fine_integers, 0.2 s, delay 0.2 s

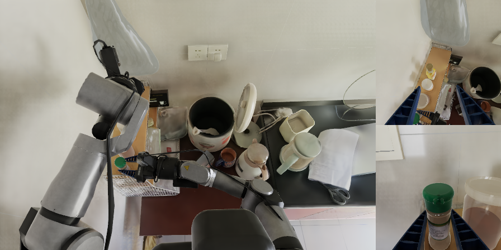R 381 315 418, 12 99 -10, 99 -12 -1, 36. L 505 238 756, 67 23 -70, 32 -95 0, 57. Camera 71 44 1332, 47 0 -88, -3 -100 -2
38130,31549,41757,-13798,-12117,-12307,3614,50451,23844,75562,-27548,-4538,-11485,5650

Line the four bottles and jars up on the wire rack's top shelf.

38072,31516,41681,-13687,-12254,-12418,5170,50452,23842,75563,-27544,-4551,-11478,5741
